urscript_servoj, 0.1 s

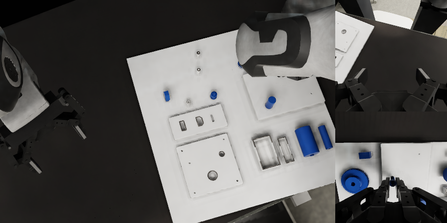R joints 23 14 -34 -145 18 153 28, 432 -354 65, -5 1 -100, -99 16 5, 12. L joints -8 9 -3 -124 -12 106 115, 421 119 189, -46 -12 -88, -26 97 0, 85. Camera 168 33 1017, 28 -13 -95, -42 -91 0
servoj([0.4001, 0.2502, -0.5889, -2.5300, 0.3114, 2.6643, 0.4818]) # right
rq_move(220) # right
servoj([-0.1363, 0.1515, -0.0570, -2.1625, -0.2090, 1.8563, 2.0021]) # left
rq_move(0) # left

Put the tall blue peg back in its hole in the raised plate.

servoj([0.4003, 0.2577, -0.5858, -2.5249, 0.3128, 2.6583, 0.4841]) # right
rq_move(255) # right
